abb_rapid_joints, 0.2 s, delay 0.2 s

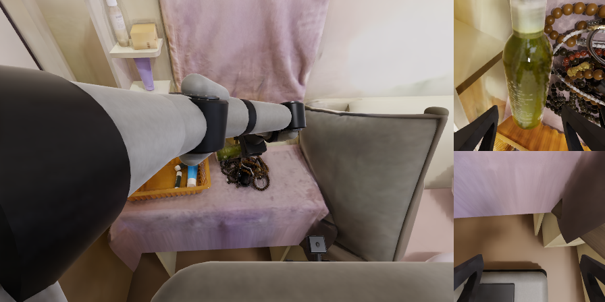R joints 57 32 -5 -136 13 28 16, 283 -163 -112, 67 -1 -74, -1 -100 0, 89. L joints -59 -14 -80 -45 17 75 -20, 576 20 70, 34 38 -86, -86 -25 -45, 58. Torso joints 586. Base. Camera 65 62 580, 70 0 -72, 0 -100 0
T_ROB_R: MoveAbsJ [57.3,32.0,-5.4,-136.0,12.7,27.8,16.2], vmax, fine, tool0;
T_ROB_R: g_MoveTo 89.4;
T_ROB_L: MoveAbsJ [-59.5,-13.5,-80.2,-45.4,16.5,75.0,-20.3], vmax, fine, tool0;
T_ROB_L: g_MoveTo 58.4;
Set_torso [585.6];
Set_base [0.0,0.0,0.0];

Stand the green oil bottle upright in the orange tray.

T_ROB_R: g_MoveTo 88.7;
T_ROB_L: MoveAbsJ [-58.5,-14.5,-80.2,-41.8,14.6,72.7,-21.5], vmax, fine, tool0;
T_ROB_L: g_MoveTo 59.4;
Set_base [-0.3,0.0,0.0];
